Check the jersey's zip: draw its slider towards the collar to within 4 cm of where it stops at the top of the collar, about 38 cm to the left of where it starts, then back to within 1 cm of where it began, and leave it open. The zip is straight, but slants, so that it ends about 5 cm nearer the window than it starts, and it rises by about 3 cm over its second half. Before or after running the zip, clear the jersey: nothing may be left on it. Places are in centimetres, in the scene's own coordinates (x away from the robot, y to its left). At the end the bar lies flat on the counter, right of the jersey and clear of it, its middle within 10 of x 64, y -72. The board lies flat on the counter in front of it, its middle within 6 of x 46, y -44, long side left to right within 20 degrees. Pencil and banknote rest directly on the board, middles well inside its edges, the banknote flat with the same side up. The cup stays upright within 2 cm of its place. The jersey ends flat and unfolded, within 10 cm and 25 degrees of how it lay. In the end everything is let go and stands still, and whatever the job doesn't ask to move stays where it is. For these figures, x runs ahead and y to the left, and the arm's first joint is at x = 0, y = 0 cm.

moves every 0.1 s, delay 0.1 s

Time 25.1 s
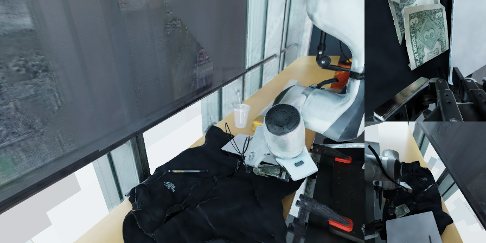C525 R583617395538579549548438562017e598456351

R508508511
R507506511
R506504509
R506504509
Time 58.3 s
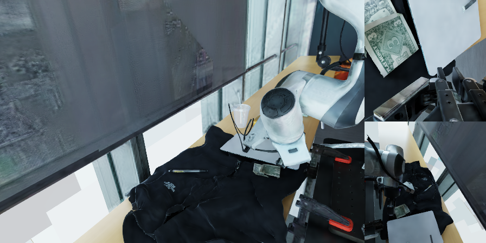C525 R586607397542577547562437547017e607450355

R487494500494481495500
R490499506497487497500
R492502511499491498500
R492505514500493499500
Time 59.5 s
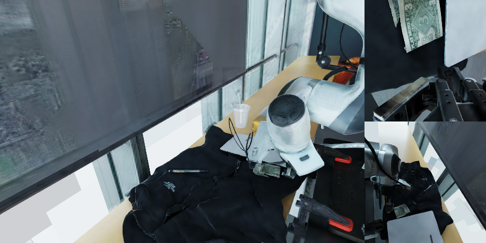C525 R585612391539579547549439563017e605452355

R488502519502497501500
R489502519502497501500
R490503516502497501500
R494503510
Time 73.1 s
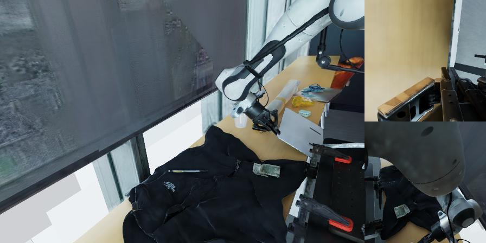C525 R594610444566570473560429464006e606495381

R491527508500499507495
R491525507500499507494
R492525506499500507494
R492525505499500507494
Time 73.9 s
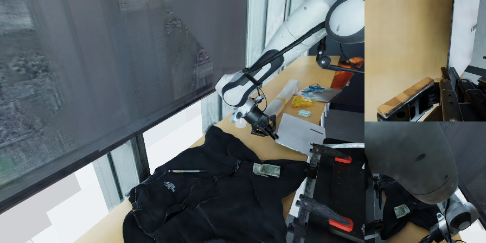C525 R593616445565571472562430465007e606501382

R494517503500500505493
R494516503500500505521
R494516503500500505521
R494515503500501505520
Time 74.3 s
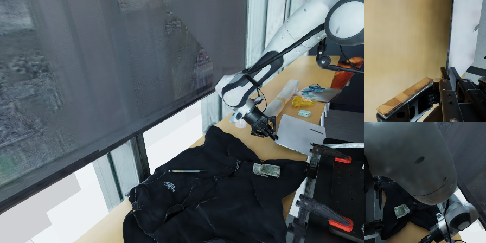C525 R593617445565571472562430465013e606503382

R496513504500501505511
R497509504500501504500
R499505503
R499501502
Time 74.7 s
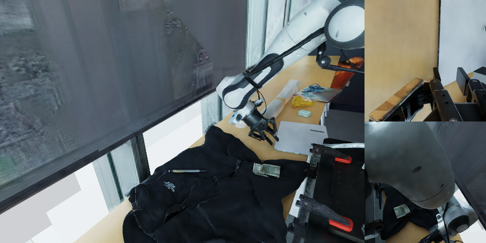C525 R592621446562573472565432465029e607505382

hold
R498499499
R499499498
hold
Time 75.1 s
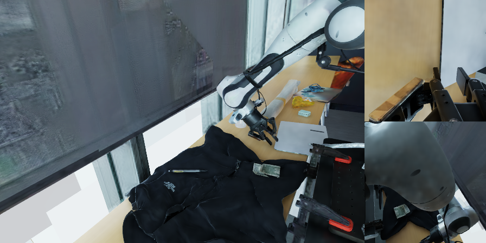C525 R592621446560574471565433465029e607505383

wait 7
R502499499
R502499499
R502499500
R502499500
R501499500
R501499500
hold
hold
R490490498
R481481496
R473474492501501500500
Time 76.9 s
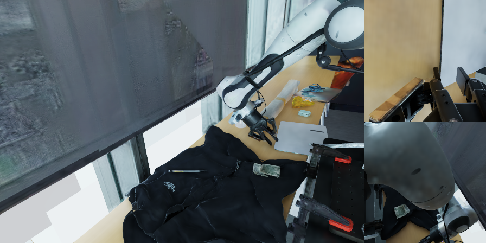C525 R591621446561574472565433465029e607505382

R468469489502503499500
R470471485504507498540
R473475482505510497540
R480483478508515496540
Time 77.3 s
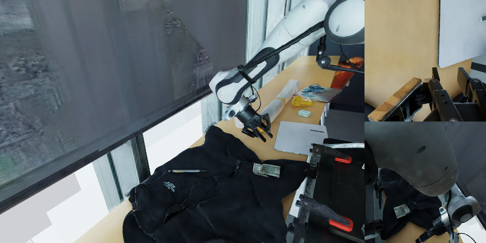C525 R583614443561574474564434462036e604501380

R485488474510519494540
R488491471511522494540
R490492469512523493532
R490491468513523493523
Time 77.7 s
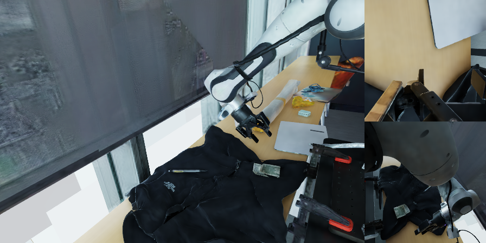C525 R577611437560574471553435445071e601498378

R490491469514523493514
R489492470515522493505
R489493471515522493500
R490493472515522493500
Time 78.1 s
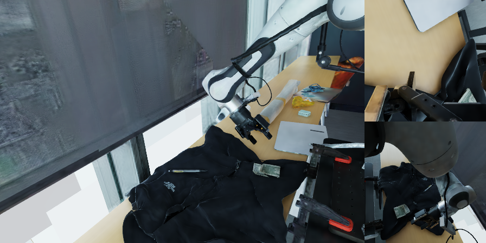C525 R574610428559574467534440428089e600493376

R490494472516522494500
R490494473516522494500
R490493472516522494500
R490493472516522493500
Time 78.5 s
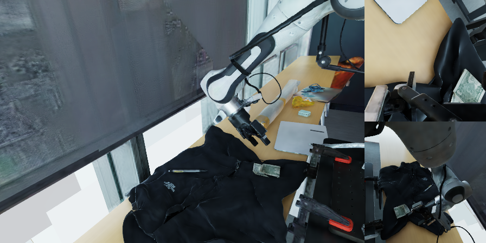C525 R570609420557574465513450415089e598488373

R490493472516522493500
R489493472516522494500
R489494472516522494500
R493494480512516496500
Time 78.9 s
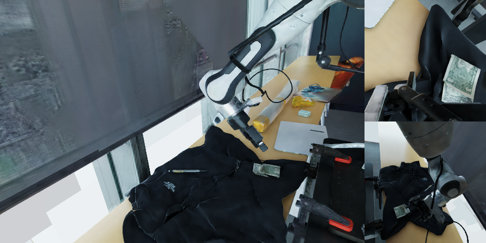C525 R567609412555575464491462408089e596483370

R494494482511515496500
R494495484510514496500
R493496485510514497500
R494496489508510498500
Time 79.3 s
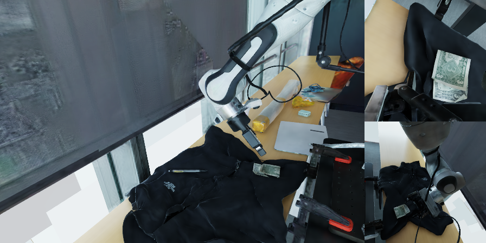C525 R565608407554576463475472407089e595479367

R494496490507509498500
R494496491507508498500
R494497491507508498500
R493497490507508498500
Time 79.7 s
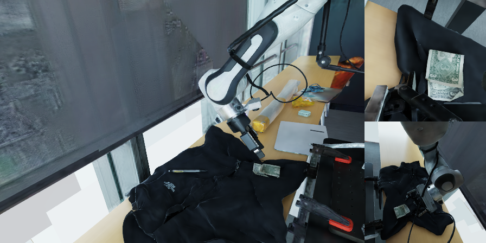C525 R564607404553576463467479408089e595477365

R493497490507508498500
R494497491506507499500
R495497494505505500500
R496497496503503500500
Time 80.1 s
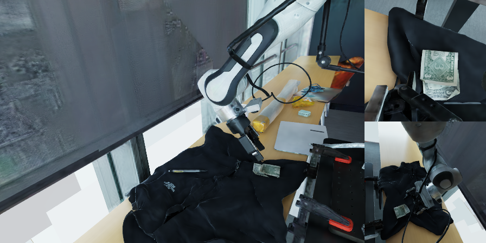C525 R562607401552577463460484410089e594476364

R497497498502502500500
R497498499
R497498499
R497498499
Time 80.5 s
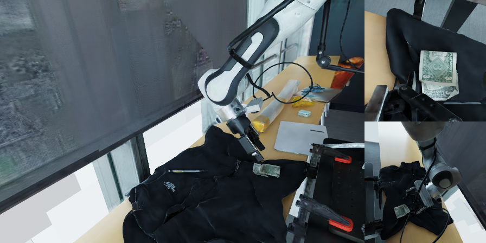C525 R562607401552577463459485410089e594475364

R497498499
R497498499
R498499500
hold
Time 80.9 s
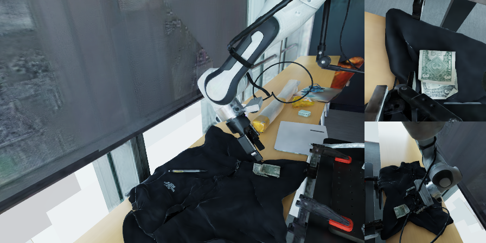C525 R562606401552578464458486410089e594475363

hold
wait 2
R508508497501501500500
R516516493
R523522490
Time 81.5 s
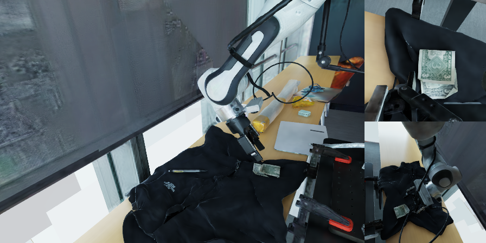C525 R562607400551578464458486410089e594474363

R526523489501501499500
R520516492
R514514495
R509513498
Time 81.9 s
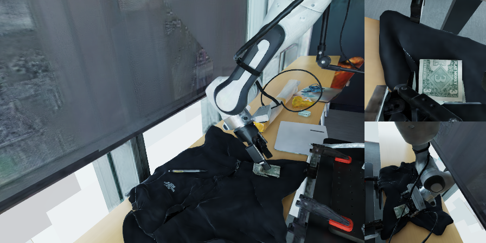C525 R568614397551578464457487411089e594474363

R506512500
R504513501
R502514502
R501515503
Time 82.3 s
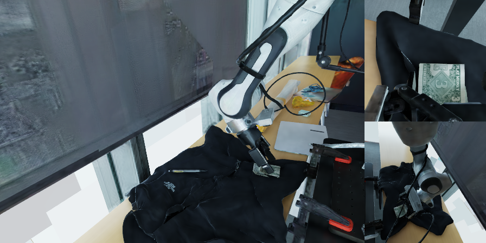C525 R570616396551578464456488411089e594474363

R501516504
R500514504
R500514504
R499514505
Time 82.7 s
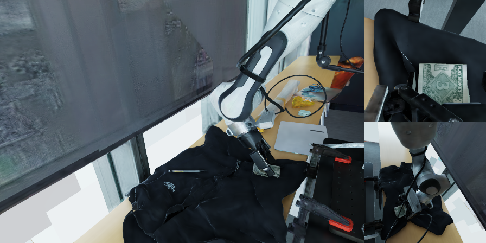C525 R571619395551578464456488411089e594475364

R498512505500500500493
R498511506500500500493
R498509506500500500494
R498508506
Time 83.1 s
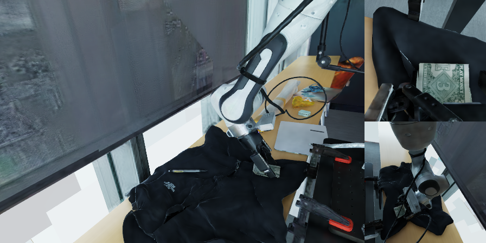C525 R571620395551578464456488411082e594476364

R498507506
R498507506
R497507505
R497506504
R498504503
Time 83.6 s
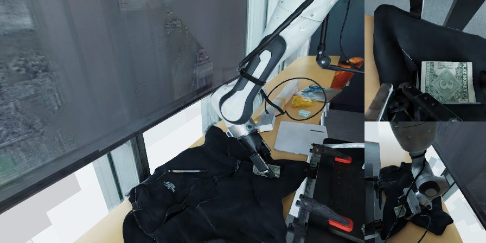C525 R571621396551578464456488411082e594477364

R498501501
R498501501499499500477
R499501501500499500477
R498501499500499500480
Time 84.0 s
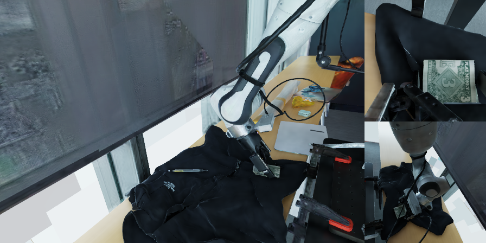C525 R571622397551578465456488411074e594478365

R498503494499500500489
R498503493499500500493
R498503492499500500494
R498503492499500500494
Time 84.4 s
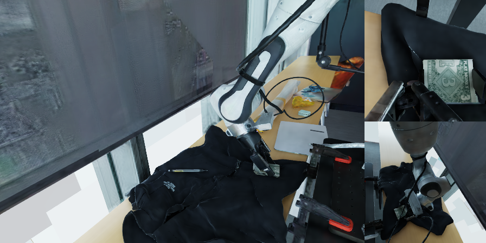C525 R571621399551578465456489411064e594478365

R498503492
R498503492
R498503492
R498503492
R498503492
R498503492
R498503492
R498503492
R497503492
R497503492
R497503492
R497503491
R497503491
R497503491
R497503491
R497503491
R497503491
R497492491
R497481491
R504475497499498500490
R511469502499495500490
R527471513499491499490
R541474522499487497490
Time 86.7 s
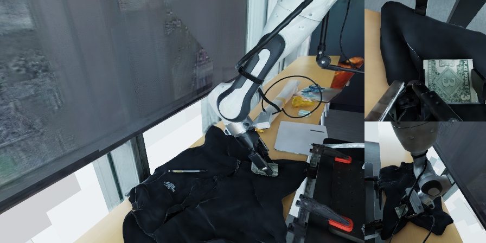C525 R570619399552579466459489410064e594477365

R551478525499485497490
R555482527499484497490
R554484528499483497490
R551485528500483498490
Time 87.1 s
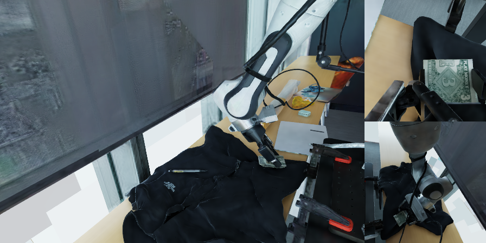C525 R580617407558577473470489405064e596475366

R550486528500483499490
R549486528500483499490
R549485527500483499490
R549484527499483500490
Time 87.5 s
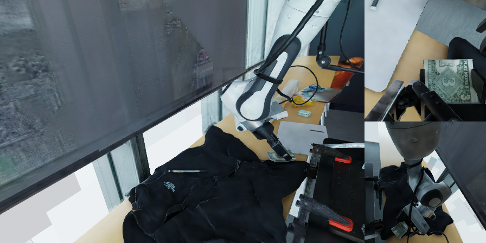C525 R592618417564575483485490402064e598475368

R549484527499482500490
R549484526499483500490
R549484526499483499490
R548484525499483499490
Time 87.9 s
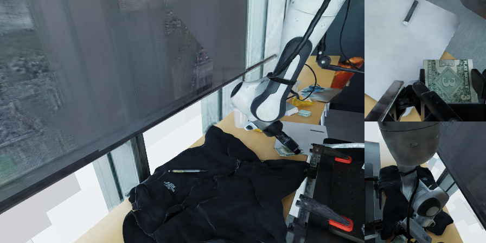C525 R604618426567574494501491400064e600474369

R547484525499483499490
R547484525499483500490
R547484525499483500490
R546484523498484500490
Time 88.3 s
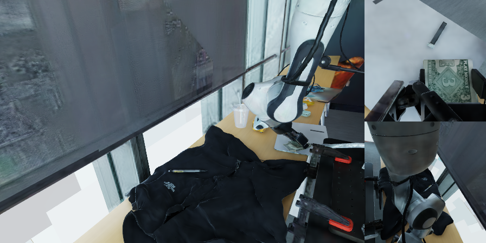C525 R616619436569572506517491402064e602473371

R535483514498488500490
R530486510498490500490
R525488508498490500490
R524490508499491500490
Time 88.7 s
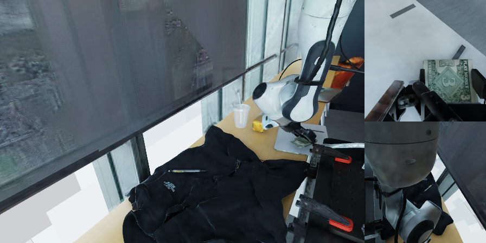C525 R626619442569571514529490405064e604473372

R522491506499492500490
R518495503499495501490
R513498500498497501490
R510500498
